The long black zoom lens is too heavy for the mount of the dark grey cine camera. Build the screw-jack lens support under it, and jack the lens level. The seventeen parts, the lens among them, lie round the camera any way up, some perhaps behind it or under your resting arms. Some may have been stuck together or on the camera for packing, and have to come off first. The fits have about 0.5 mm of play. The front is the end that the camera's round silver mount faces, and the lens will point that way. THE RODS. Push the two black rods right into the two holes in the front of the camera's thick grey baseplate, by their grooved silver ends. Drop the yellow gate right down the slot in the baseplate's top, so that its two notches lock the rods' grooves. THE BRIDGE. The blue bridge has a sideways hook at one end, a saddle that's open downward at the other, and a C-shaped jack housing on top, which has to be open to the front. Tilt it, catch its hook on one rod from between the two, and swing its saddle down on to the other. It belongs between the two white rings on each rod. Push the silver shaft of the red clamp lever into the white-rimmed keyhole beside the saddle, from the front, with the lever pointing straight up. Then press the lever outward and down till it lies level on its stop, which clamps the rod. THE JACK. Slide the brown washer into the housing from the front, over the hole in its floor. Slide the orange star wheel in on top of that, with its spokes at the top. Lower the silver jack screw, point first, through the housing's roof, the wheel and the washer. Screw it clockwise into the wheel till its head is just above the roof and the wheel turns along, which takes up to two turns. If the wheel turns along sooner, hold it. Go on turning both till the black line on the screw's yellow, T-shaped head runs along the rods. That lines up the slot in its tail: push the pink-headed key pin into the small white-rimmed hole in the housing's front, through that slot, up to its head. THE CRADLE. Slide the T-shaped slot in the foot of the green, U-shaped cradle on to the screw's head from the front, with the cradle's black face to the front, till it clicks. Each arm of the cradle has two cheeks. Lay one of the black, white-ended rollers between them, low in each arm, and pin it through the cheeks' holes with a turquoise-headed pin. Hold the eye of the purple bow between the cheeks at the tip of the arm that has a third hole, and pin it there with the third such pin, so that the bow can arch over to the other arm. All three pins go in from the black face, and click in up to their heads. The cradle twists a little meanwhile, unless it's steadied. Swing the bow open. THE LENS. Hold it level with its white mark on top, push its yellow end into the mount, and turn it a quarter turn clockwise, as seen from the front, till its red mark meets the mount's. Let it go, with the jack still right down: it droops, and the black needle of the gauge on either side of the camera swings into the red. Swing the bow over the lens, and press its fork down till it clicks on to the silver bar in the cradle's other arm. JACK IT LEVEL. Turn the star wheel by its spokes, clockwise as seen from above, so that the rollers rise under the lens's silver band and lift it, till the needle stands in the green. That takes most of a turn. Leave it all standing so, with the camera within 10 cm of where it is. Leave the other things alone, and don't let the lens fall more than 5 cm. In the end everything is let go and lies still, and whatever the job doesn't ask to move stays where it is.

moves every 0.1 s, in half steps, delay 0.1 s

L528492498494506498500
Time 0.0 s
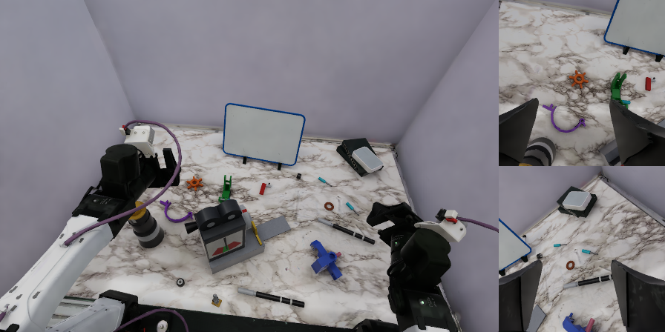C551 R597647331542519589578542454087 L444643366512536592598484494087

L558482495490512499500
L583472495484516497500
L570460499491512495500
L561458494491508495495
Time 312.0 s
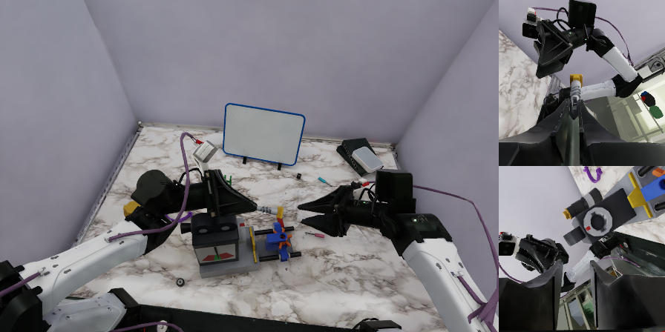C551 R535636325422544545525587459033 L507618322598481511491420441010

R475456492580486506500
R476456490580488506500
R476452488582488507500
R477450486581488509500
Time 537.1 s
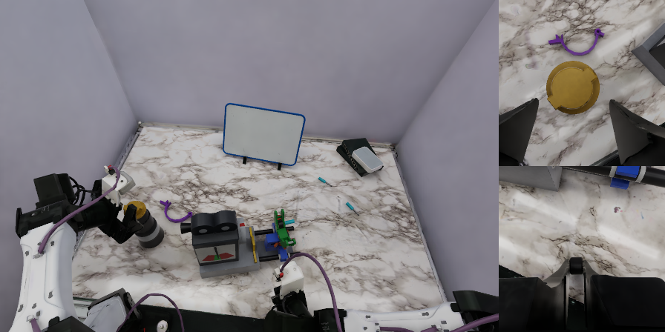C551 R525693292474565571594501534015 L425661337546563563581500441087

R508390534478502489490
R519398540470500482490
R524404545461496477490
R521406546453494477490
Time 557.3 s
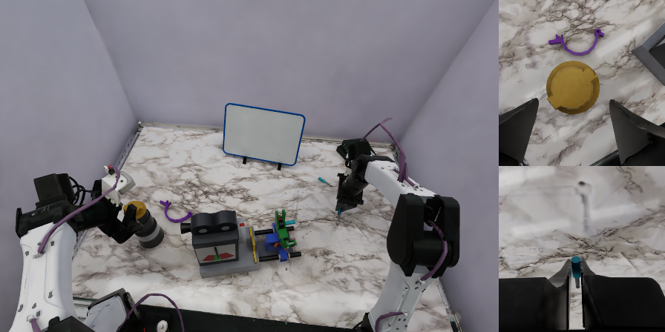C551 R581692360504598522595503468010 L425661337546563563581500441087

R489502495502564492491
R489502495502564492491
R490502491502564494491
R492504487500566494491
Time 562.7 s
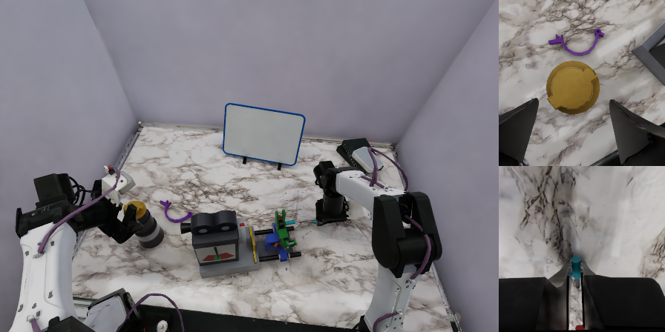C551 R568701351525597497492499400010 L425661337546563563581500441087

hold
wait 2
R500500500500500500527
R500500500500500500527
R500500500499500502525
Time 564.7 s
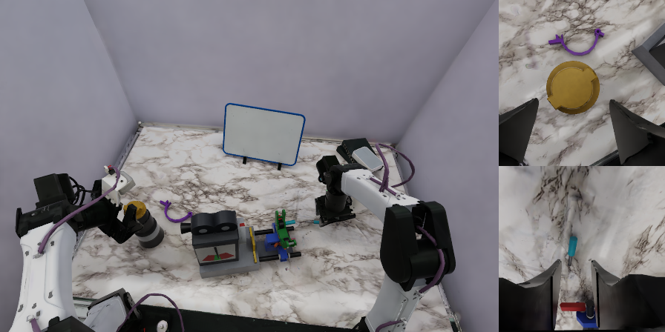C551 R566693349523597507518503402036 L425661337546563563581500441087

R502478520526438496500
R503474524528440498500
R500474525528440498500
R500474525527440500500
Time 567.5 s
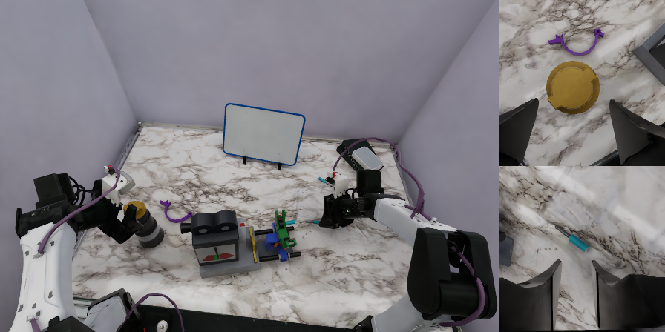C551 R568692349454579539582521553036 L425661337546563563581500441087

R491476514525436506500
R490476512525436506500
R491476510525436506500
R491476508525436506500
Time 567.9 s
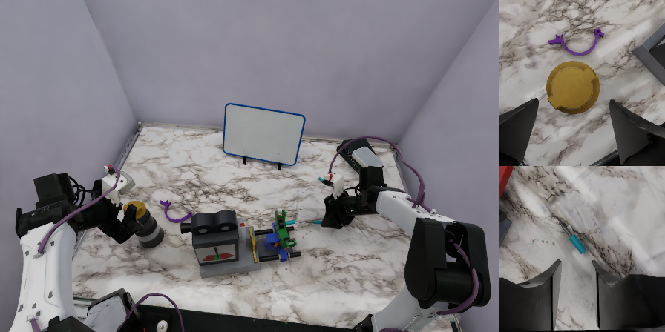C551 R568692350444577531564516575036 L425661337546563563581500441087

R492478506525438508500
R491478503523438507500
R491480501522438509500
R491478501520438508500
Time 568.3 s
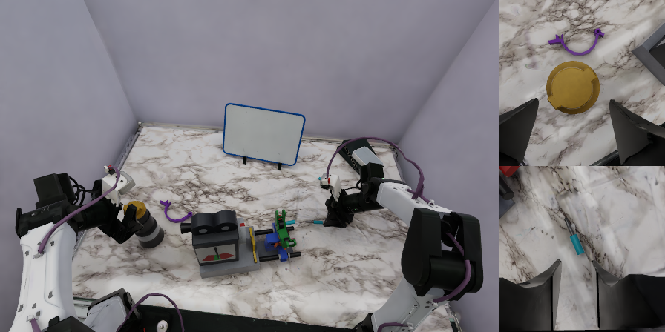C551 R568692350437575520541510591036 L425661337546563563581500441087

R492478500520438508500
R490478497520440508500
R489478495515456511500
R489480495511472512500
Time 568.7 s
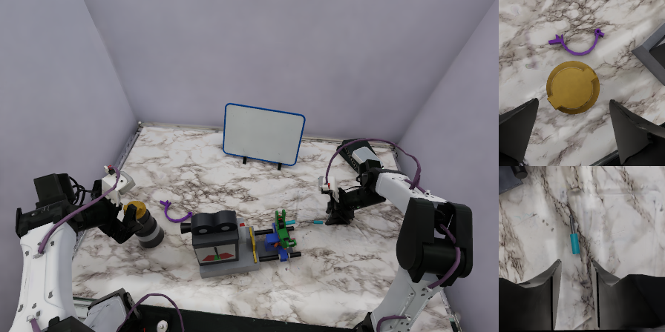C551 R569692351434575508515502599036 L425661337546563563581500441087

R489480496507486513500
R491480501505492512500
R490480505505496512500
R491480508505498512500
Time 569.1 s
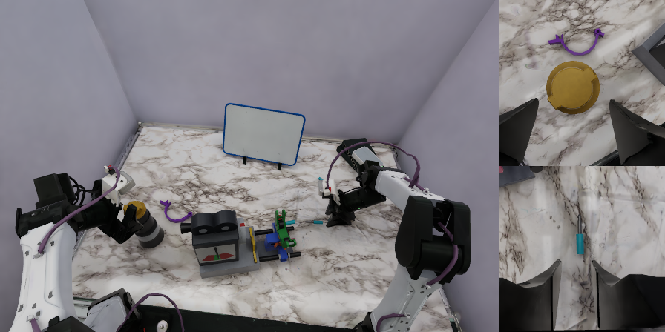C551 R568691350433574505508501600036 L425661337546563563581500441087

R492482506503500509500
R494488505502502507500
R496494501
hold
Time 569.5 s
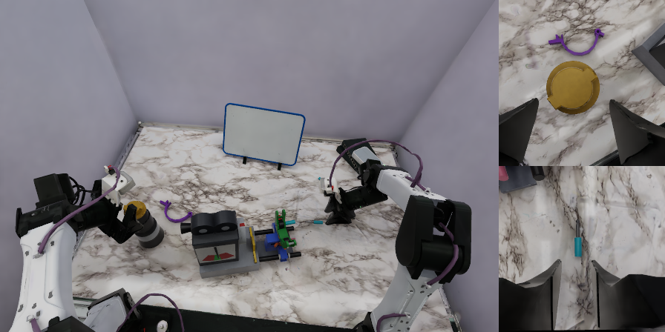C551 R567689351430571506508500600036 L425661337546563563581500441087

hold
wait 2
R496520501
R491536501
R489540501
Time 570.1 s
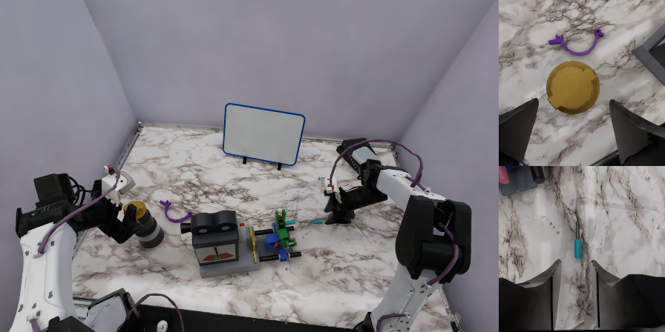C551 R567690351430571507509499600036 L425661337546563563581500441087

R486548498
R487548500
R485546500
R484542499
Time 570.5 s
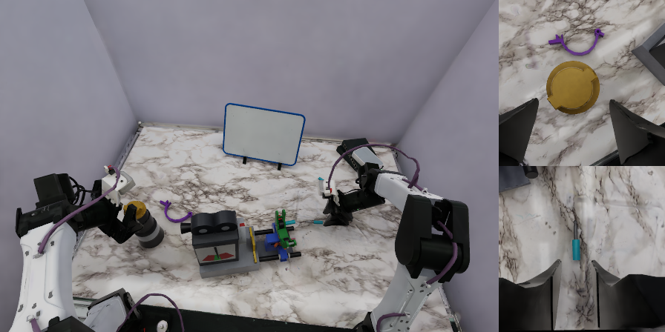C551 R567694351430571507510499600036 L425661337546563563581500441087

R484538497
R484534497
R484536497
R484536497
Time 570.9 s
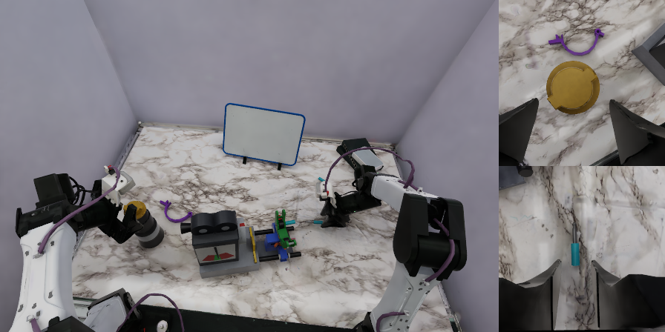C551 R566697351430571507510499600036 L425661337546563563581500441087

R487534496
R489528495
R491522495
R492520493
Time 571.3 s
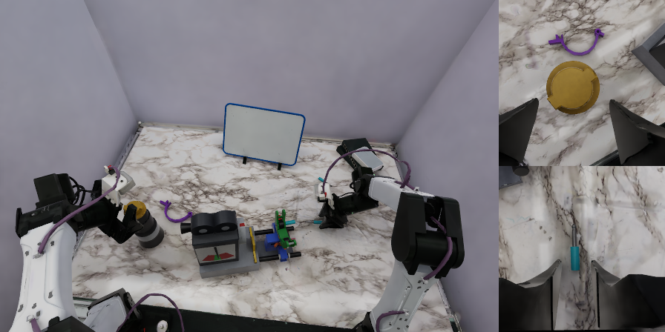C551 R565699352430571508510499599036 L425661337546563563581500441087

R490520493
R492518491
R495512494
hold
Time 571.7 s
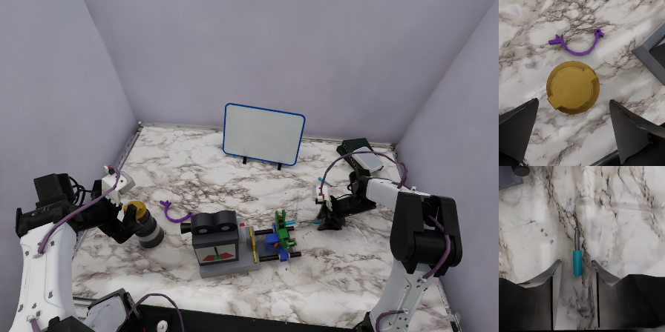C551 R564701351429571506509500600036 L425661337546563563581500441087

hold
hold
hold
R503502499500500500463
R503502499498500499463
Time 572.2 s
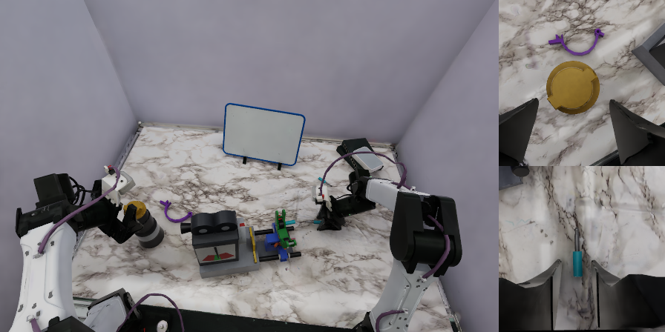C551 R564701351429570507509500600025 L425661337546563563581500441087

R503500499498500499476
R503502499499500497491
R503502499499500497491
R503502499499500497491
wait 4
R503472497
R502442494
R503414478498492499490
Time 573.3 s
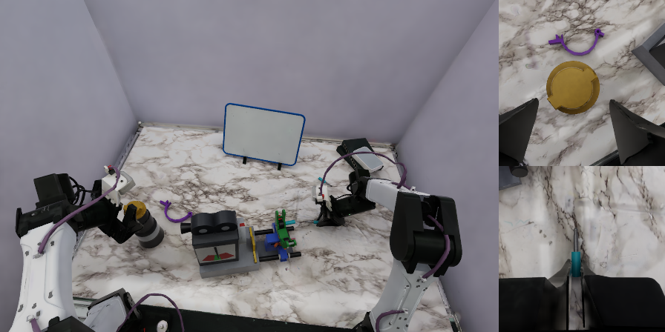C551 R564701350430571506510501600010 L425661337546563563581500441087

R500386466501486503490
R495366444506476508490
R491360422507468511491
R474380410506464514491
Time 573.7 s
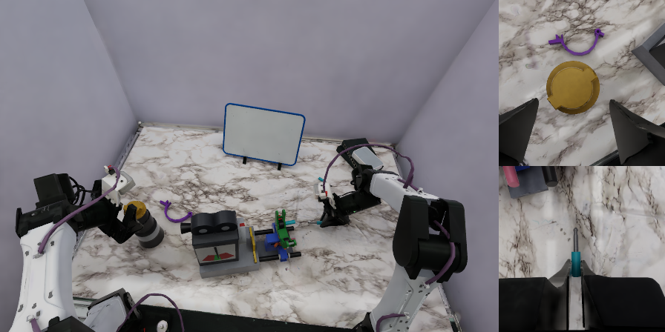C551 R563689344430571498501504600010 L425661337546563563581500441087

R457402411503464516491
R451422422505468518491
R442438438505474518490
R441450448503480518490
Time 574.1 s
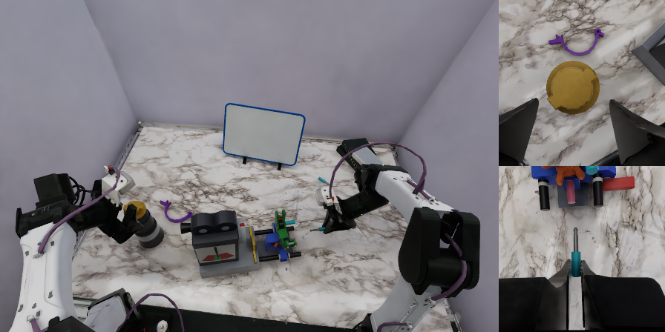C551 R560680334429569486485504599010 L425661337546563563581500441087

R444458459503486518490
R449462469503492516490
R457464476503494516490
R462464482504498514490
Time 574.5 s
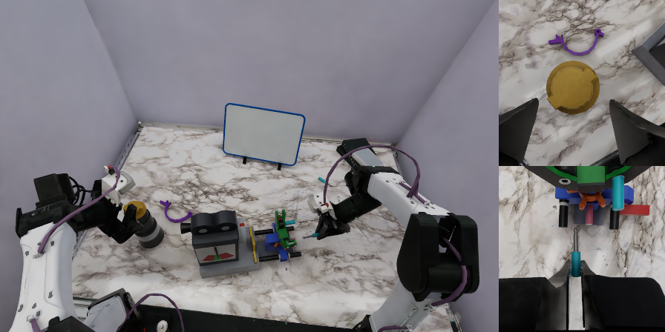C551 R553679329429567480477505597010 L425661337546563563581500441087

R464466487504500514490
R466466487504502514490
R468466490505504512490
R466468494507504513490
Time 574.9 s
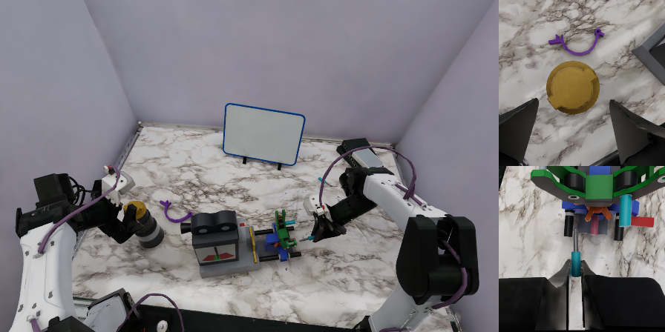C551 R550678327429567478475506597010 L425661337546563563581500441087

R471468497507504513490
R475470499507504513490
R481470500507504513490
R483472501508504513490
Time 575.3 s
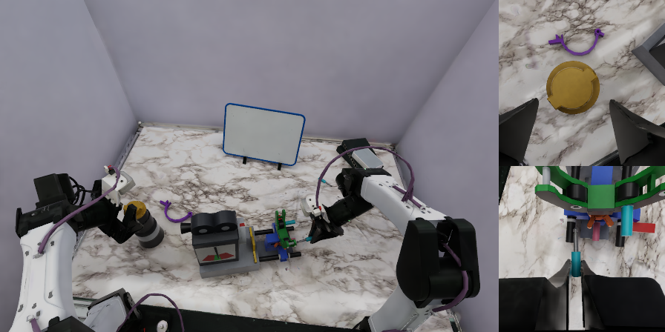C551 R549678326429567478476506597010 L425661337546563563581500441087

R483472501508504513490
R483470501508504513490
R487472502507502511490
R489480503504502508490
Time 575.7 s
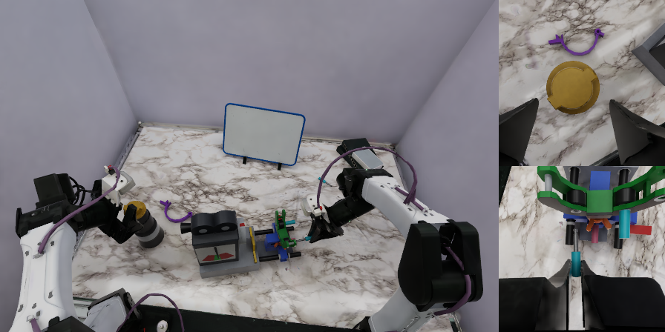C551 R548675326426565481477502597010 L425661337546563563581500441087

R493492502
hold
hold
hold
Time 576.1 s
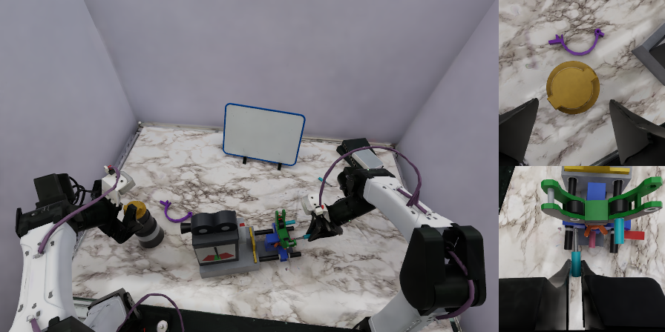C551 R546674326425563481477502597010 L425661337546563563581500441087

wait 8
R500502500
R499504497
R497506495
R495506494
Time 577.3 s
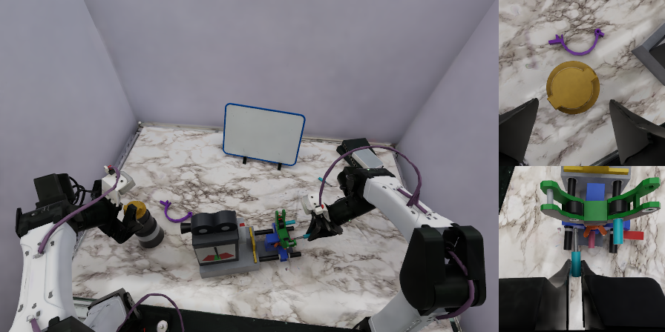C551 R546674326425563481477502597010 L425661337546563563581500441087

R494506494
R493506496
R493506496
R495506494
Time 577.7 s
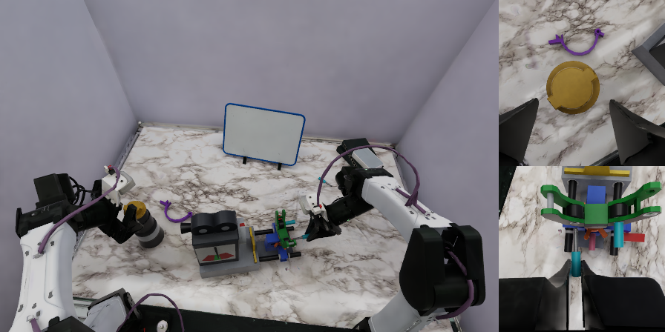C551 R545674326425563481477502597010 L425661337546563563581500441087

R497506495
R497506495
R500506494
R500506494
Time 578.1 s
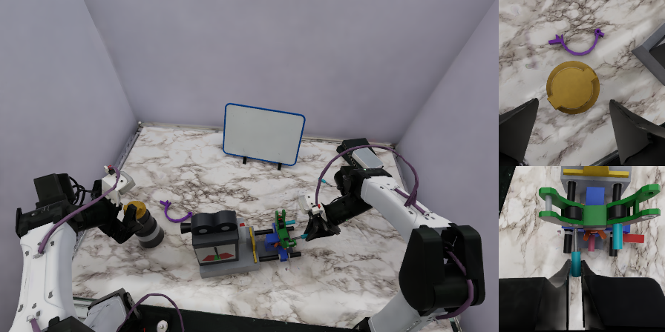C551 R545674327425563481477502597010 L425661337546563563581500441087

R500506494
R500504494
R499500496
hold
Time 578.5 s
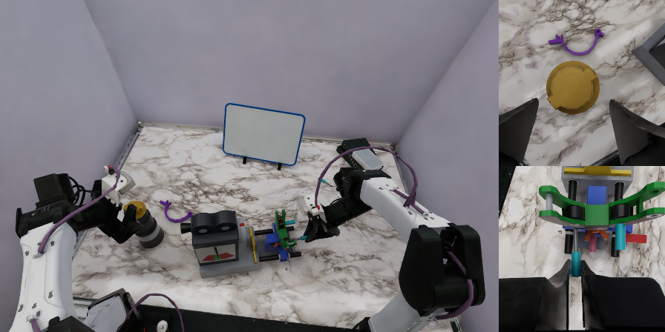C551 R545675326425563481477503597010 L425661337546563563581500441087

hold
hold
hold
hold
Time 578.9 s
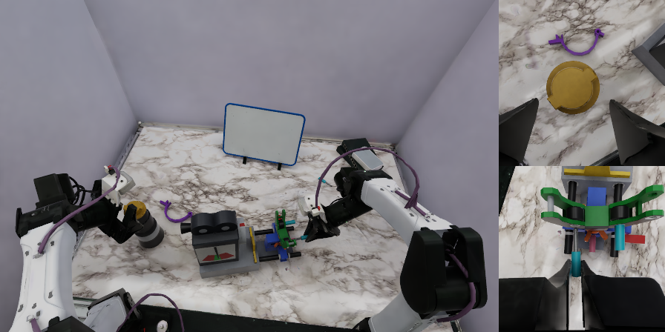C551 R545675326425563481477502597010 L425661337546563563581500441087

hold
R499502497
R497502497
R495500496
R494498498
R494498500
R492498500
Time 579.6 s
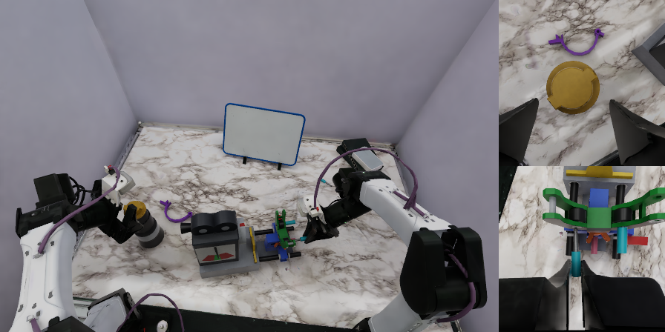C551 R544675325425563481477502597010 L425661337546563563581500441087

R490498499
R490498499502504501490
R488498498502508501490
R489498496502512501490
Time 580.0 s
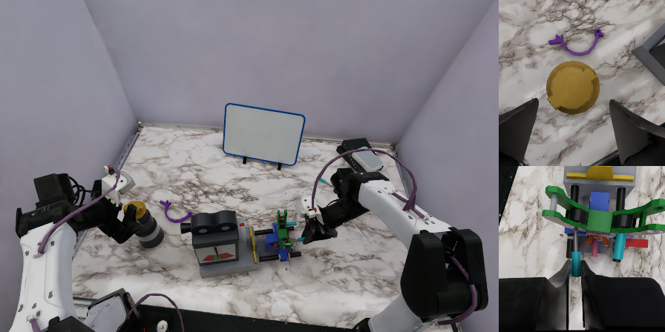C551 R543675324425564482478502598010 L425661337546563563581500441087

R484498497500514500490
R482498497499516502490
R480500496497516501490
R482502497497514501490
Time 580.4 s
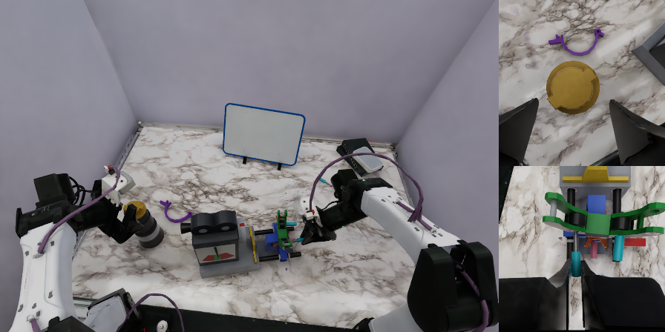C551 R541674324424564488484500599010 L425661337546563563581500441087

R484502497496514501490
R486500498496512501490
R486500498496512499490
R488502498498512499490
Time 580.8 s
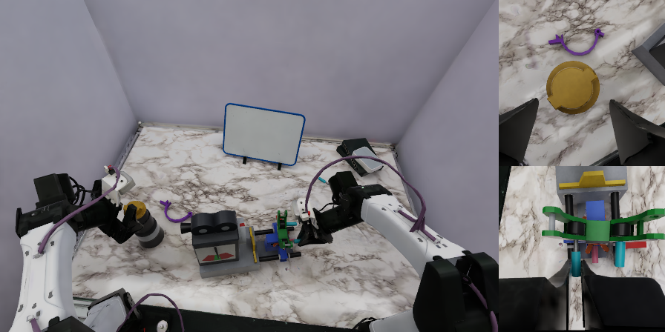C551 R539674323424564492490501599010 L425661337546563563581500441087

R492502500498510499490
R497502501498508499490
hold
hold
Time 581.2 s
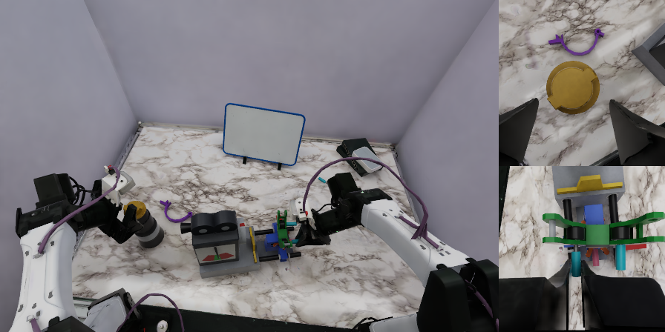C551 R538674323423564495494501600010 L425661337546563563581500441087

hold
hold
R496502499
R494502498499500496490
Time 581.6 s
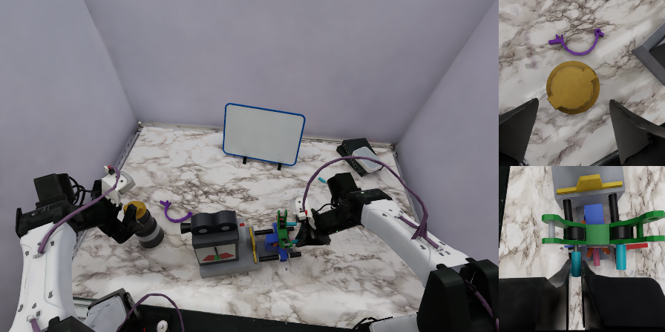C551 R537674323423564495495502600010 L425661337546563563581500441087

R492500500
R492500500
R490500499499502496490
R488500498
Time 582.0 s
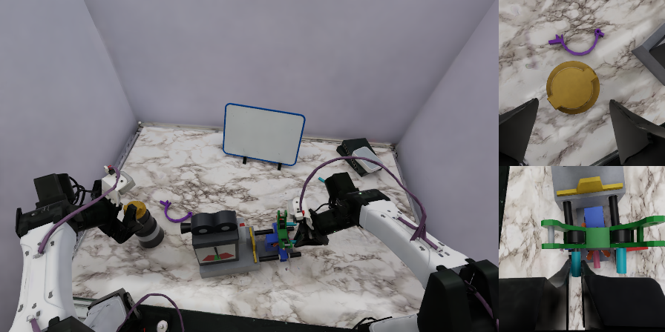C551 R536674322424565495495502600010 L425661337546563563581500441087

R488500498500504494490
R490500499499504496490
R492500500
R492502500
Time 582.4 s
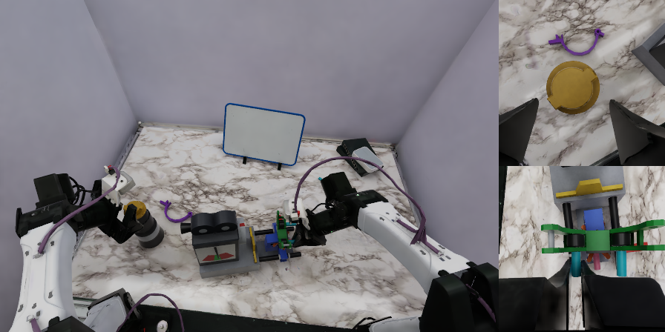C551 R535674322426567496497502600010 L425661337546563563581500441087

R492502500
R494502500
R494502500
R494502500
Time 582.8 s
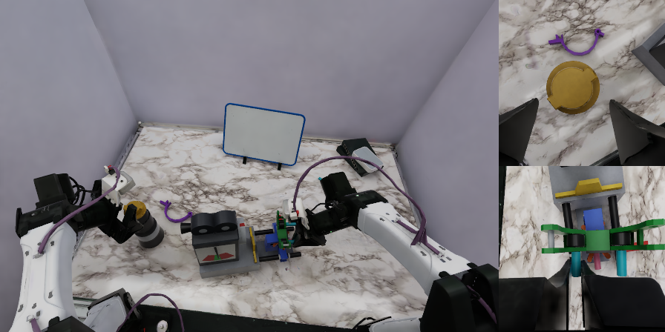C551 R535674322426567496498503600010 L425661337546563563581500441087

R494502500
R494502500
R497502501 L493472502496496499463
R500502500 L486442506492490498463
R502502501 L481424509490486499472
R504502499500500500490 L478422516484478497482
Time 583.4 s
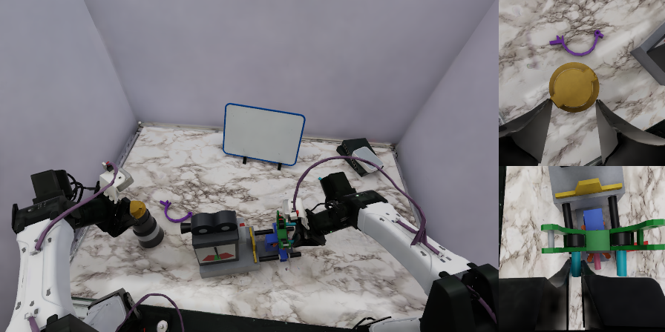C551 R535674322426567496498503600010 L423655338545564563582499443051

R509502499 L480434517478472495483
R509502499500500500514 L485464527469464492488
R508502500500500500513 L491486535465458491500
R529494501500500500512 L495504542461454490500
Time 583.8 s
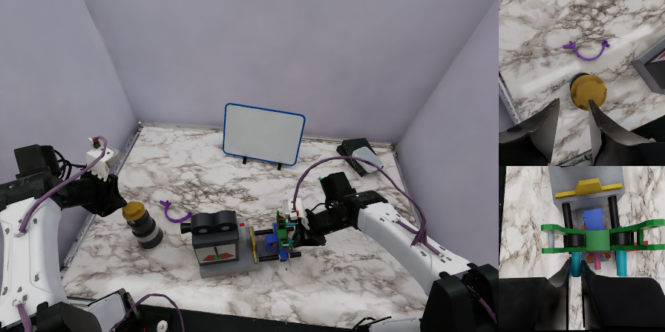C551 R535675322426568496498503600022 L421647343539568562588492453034

R549482505 L491508548463450491500
R571476520501504498500 L487506555464446493500
R582472538501508498500 L486504557468446496500
R560472538 L488498544477458499500
